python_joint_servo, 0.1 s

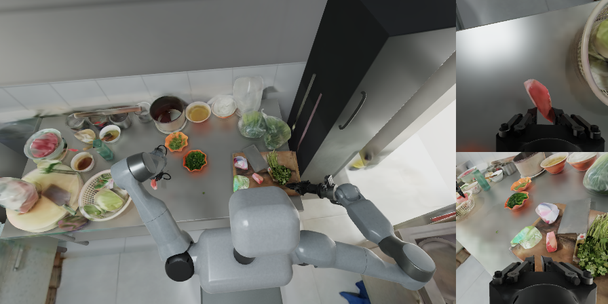R joints 22 -19 -80 113 75 -18 -43, 350 -292 210, 42 71 -57, 62 -68 -39, 14. L joints 109 70 -23 -96 44 -31 3, 468 445 177, 5 31 -95, 27 91 31, 25. Camera -88 39 1430, 48 -2 -87, -9 -100 -2
right.servo_j([0.382, -0.332, -1.402, 1.969, 1.306, -0.313, -0.744])
right.gripper.move(0.014)
left.servo_j([1.898, 1.228, -0.406, -1.682, 0.772, -0.548, 0.053])
left.gripper.move(0.025)

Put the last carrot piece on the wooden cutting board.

left.servo_j([1.881, 1.255, -0.436, -1.732, 0.827, -0.528, 0.010])
left.gripper.move(0.015)
